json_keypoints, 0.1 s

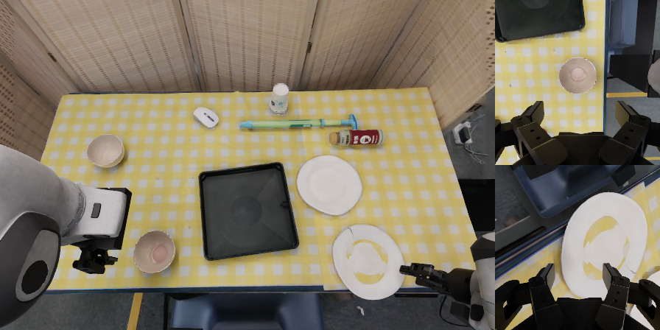R 271 -456 66, 20 41 -89, 39 80 46, 58. L 325 248 300, -1 -2 -100, -100 -1 1, 85. Camera 234 -24 857, 41 2 -91, 2 -100 -1
{"right": {"points": [247.0, -505.4, 172.5, 255.4, -487.2, 47.9, 286.1, -425.0, 83.5]}, "left": {"points": [326.3, 249.3, 420.2, 272.3, 246.9, 301.0, 377.2, 248.2, 299.6]}}

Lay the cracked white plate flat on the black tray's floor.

{"right": {"points": [240.5, -500.3, 170.3, 249.8, -482.6, 45.7, 284.1, -422.2, 81.3]}}
